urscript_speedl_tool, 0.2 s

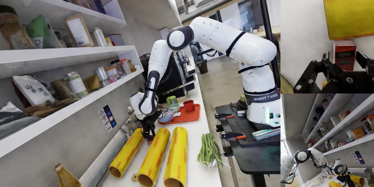R -111 511 863, 0 100 1, -55 0 -84, 66. Camera 543, -8 20 98, 93 37 0

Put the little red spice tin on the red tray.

speedl(in_tool([0.002, 0.000, -0.002, 0.00, 0.00, 0.00]), a=5)
rq_move(166)
